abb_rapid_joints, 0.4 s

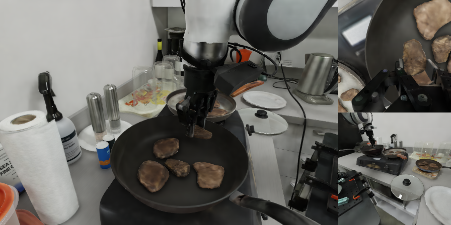R joints 22 9 10 -127 -6 137 40, 467 293 214, 2 -1 -100, 5 100 -1, 42. Camera 257 649 481, 56 -68 -48, -77 -64 1
MoveAbsJ [22.4,9.1,10.1,-126.8,-6.3,136.7,40.1], vmax, fine, tool0;
g_MoveTo 42.3;

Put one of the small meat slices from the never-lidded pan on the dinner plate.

MoveAbsJ [22.0,9.0,10.4,-125.6,-4.1,134.9,37.2], vmax, fine, tool0;
g_MoveTo 2.8;
